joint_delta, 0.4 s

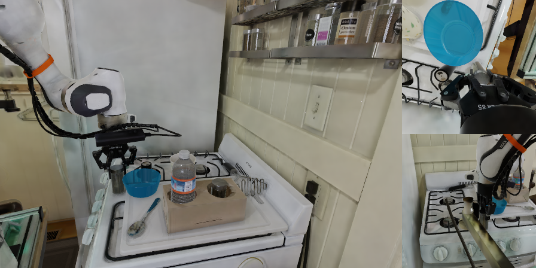R joints 27 -13 2 -160 0 148 -63, 330 178 98, 1 -2 -100, -100 -1 -1, 43. Camera 258 -543 492, 45 83 -32, 89 -46 6

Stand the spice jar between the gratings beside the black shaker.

R503517491509515510472460
